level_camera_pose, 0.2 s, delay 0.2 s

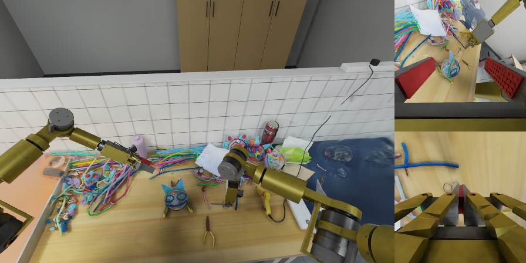R 144 827 413, 0 100 -1, -17 -1 -99, 0. L -181 628 469, 81 59 -3, 36 -54 -76, 83. Base. Camera 883, 0 67 74, 100 -1 0
R536707353500600499483499401000 L455657367581559497536446424083 B500500500

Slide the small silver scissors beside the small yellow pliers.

R537708354501600499483499401041
